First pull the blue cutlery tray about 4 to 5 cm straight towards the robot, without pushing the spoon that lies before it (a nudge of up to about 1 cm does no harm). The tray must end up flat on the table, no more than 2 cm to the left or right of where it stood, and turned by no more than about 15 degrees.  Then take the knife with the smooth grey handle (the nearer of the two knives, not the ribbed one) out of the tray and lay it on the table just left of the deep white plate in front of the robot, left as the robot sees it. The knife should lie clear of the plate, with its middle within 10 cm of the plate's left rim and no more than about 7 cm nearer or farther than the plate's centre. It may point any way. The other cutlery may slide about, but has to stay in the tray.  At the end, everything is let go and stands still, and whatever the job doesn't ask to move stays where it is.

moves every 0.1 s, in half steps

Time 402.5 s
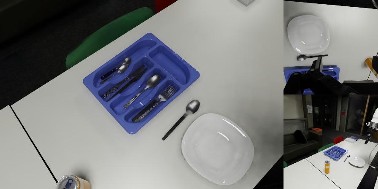C564 R553592255482598502431488429086e651516172

R493514513498516498491
R485530528498530498491
R475548545496542496484
R469564558495546495492
R470558554496538496493
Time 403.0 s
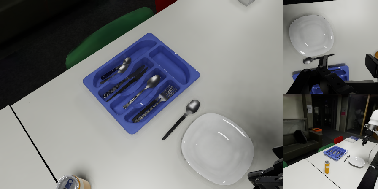C564 R550598261483599504419489442068e645513175

R466560556496538496492
R465558561494540497491
R468546554496536496493
R463550559494538497491
R459552563494542497491
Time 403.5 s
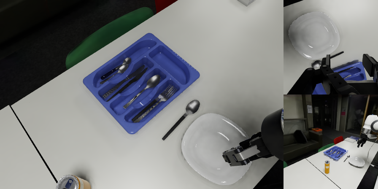C564 R545609270486599505408489462056e633508184

R462546557496536498491
R461552561494538497489
R459554563494540497492
R465548559496536496494
R463552563496536496491
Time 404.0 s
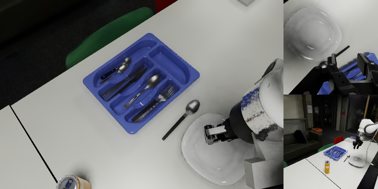C564 R540619278488599505402489482041e622506195

R462556567496540496491
R467548562498534496491
R465554564497536494500
R464558569497540494500
R467550562497534494500
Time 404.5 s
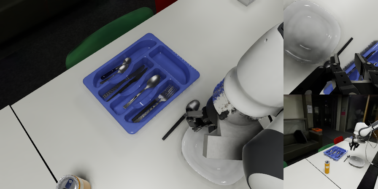C564 R535629288491600505401491507032e611508209

R463556565496536496500
R462560569496540496500
R465552563498534496500
R464558567497536494500
R464560571495540495500
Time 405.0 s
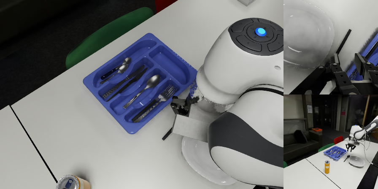C564 R530639296494600504404493527032e603511221

R467552564498536496500
R468558568498536496500
R466562570497538494500
R467554564497534494500
R463558565497536494500
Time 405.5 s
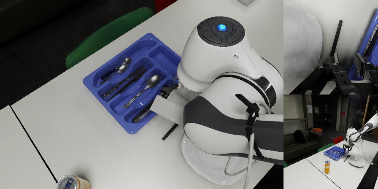C564 R524650307496600502414496550032e594519234

R465558563497536494500
R469554560497534494500
R477540545497524494500
R482532538497520494500
R484526534497518494500
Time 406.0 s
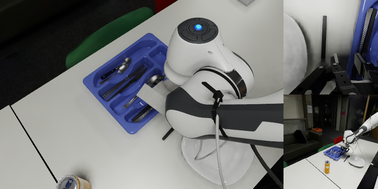C564 R519658315497600502423497564032e588527242

R487522530497518494500
R489520527497516494500
R491518523497514494500
R492518519497514494500
R492516517495514495500
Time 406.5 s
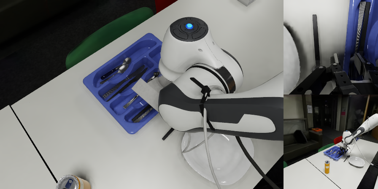C564 R517662319498600501429497570032e585531245

R492516517495512495500
R494514517495512495500
R495510513497510494500
R497506508498506496500
R498502504498504496500
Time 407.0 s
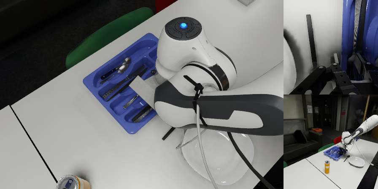C564 R516664321499600501431498573032e583534246

R500500502498504496500
R500500502498504496500
R502500502498504496500
hold
hold
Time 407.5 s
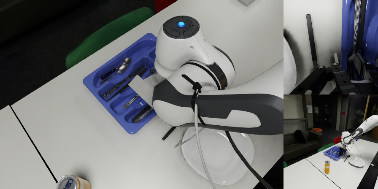C564 R516664321500600501432500574032e583534246

hold
hold
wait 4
R496520496
R489542495
R490554497
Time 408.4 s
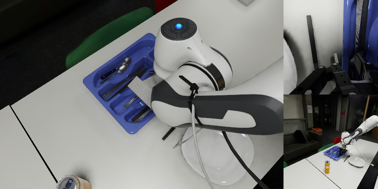C564 R516666320501600499433501574032e582535247

R490558501
R494542503
R500526502
R511510491
R520500478
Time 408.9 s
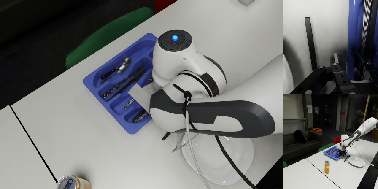C564 R516673319502600498433502574032e580539249

R527498469
R532494462
R536490460
R534488462
R530488464
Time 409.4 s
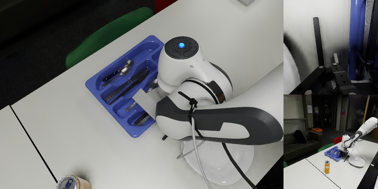C564 R519675316501600499433502574032e581536247

R528486466
R527488469
R527488469
R527488469
R523488473
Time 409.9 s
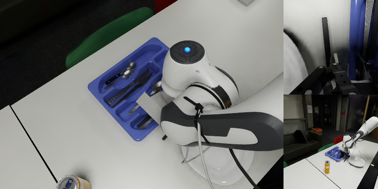C564 R522674313501600499433502574032e582534246

R520488478
R516488482
R512488484
R512490484
R511494487
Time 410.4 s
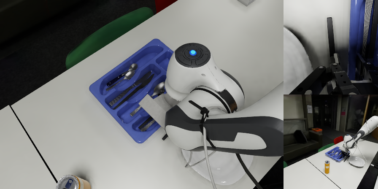C564 R523673311500600500433500574032e583532244

R507496491
R504500496
hold
R496504502
R496504504
R496504504
R496504504
R496504504
R496504504
R496504504
R496504504
R495486505
R495468507
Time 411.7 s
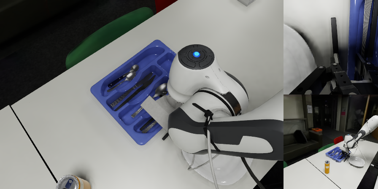C564 R524672310500600500433500574032e584531243

R489448511
R487432514498496498500
R469438526
R452450540498494498500
R447470543
